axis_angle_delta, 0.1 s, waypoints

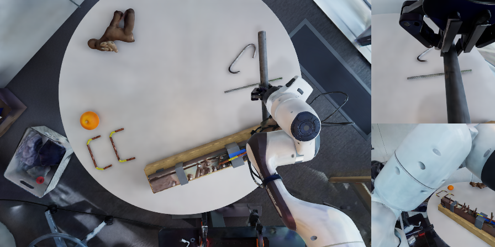R 762 -35 145, 27 2 -96, 11 -99 1, 27. Camera 757 231 1100, -13 1 -99, 1 -100 -1

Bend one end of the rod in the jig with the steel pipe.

position: -0.5 5.0 -0.2; rotation: 0.04 -0.01 1.00 17.6; gripper: 0.0
